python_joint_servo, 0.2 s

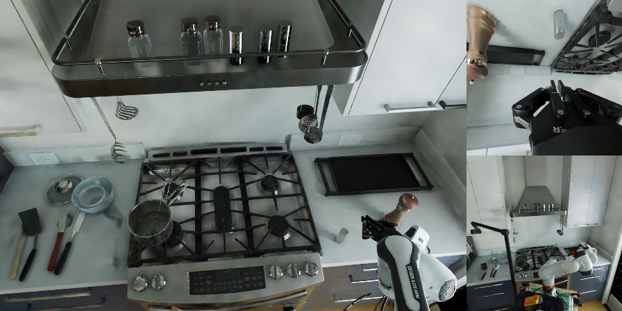R joints 73 -63 -102 -118 3 152 -87, 608 -282 232, 71 51 -49, -57 82 2, 13. Camera -58 -45 1196, 60 25 -76, 38 -93 -1
arm.servo_j([1.279, -1.093, -1.786, -2.062, 0.051, 2.649, -1.512])
arm.gripper.move(0.013)

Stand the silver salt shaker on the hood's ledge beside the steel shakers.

arm.servo_j([1.299, -1.174, -1.840, -2.062, 0.030, 2.660, -1.594])
arm.gripper.move(0.040)
